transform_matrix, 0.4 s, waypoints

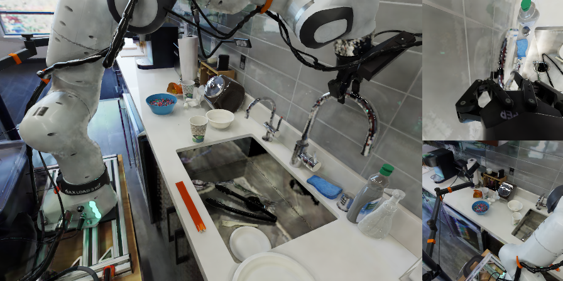R 785 -150 538, 48 6 -88, -87 -9 -48, 57. Camera 124 -603 803, 34 75 -56, 92 -38 6
matrix: 0.108 -0.871 0.479 0.785 -0.994 -0.088 0.065 -0.150 -0.014 -0.483 -0.875 0.538; gripper: 0.057

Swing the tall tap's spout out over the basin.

matrix: 0.070 -0.869 0.489 0.804 -0.998 -0.061 0.034 -0.149 0.000 -0.491 -0.871 0.518
